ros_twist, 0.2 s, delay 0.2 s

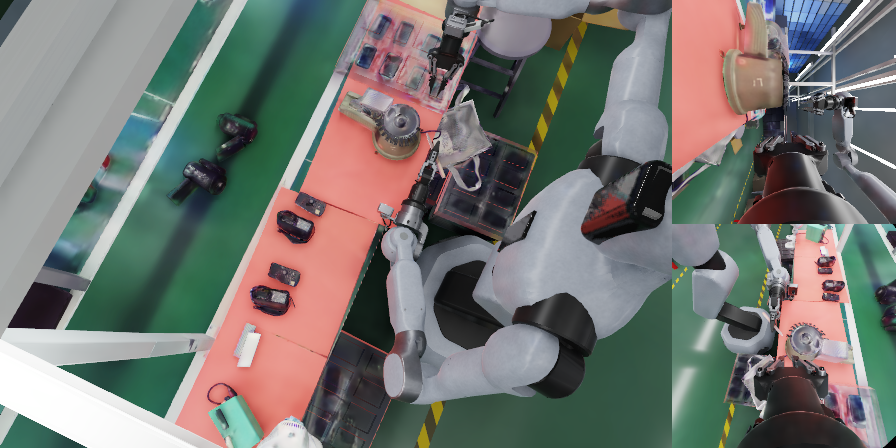R 390 -345 183, -9 46 -88, 98 17 0, 17. L 321 -246 115, 10 -99 12, -1 12 99, 15. Camera 325 340 1365, 11 -20 -97, -89 -46 0

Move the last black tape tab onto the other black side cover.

right_twist: {linear: {x: 0.000, y: 0.000, z: 0.000}, angular: {x: 0.00, y: 0.00, z: 0.00}}
right_gripper: {position: 0.018}
left_twist: {linear: {x: 0.004, y: -0.001, z: 0.004}, angular: {x: -0.01, y: 0.00, z: 0.00}}
left_gripper: {position: 0.007}
